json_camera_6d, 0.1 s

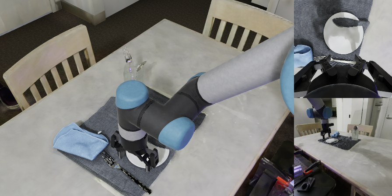R -36 191 887, 0 70 71, 87 35 -34, 85. Camera 803, 0 -71 -71
{"arm": {"position": [-0.036, 0.191, 0.887], "rotation": [0.493, -0.620, 0.610, 0.870, 0.353, -0.344], "gripper": 0.085}}

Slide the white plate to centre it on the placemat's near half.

{"arm": {"position": [-0.035, 0.194, 0.888], "rotation": [0.489, -0.621, 0.612, 0.872, 0.346, -0.346], "gripper": 0.085}}
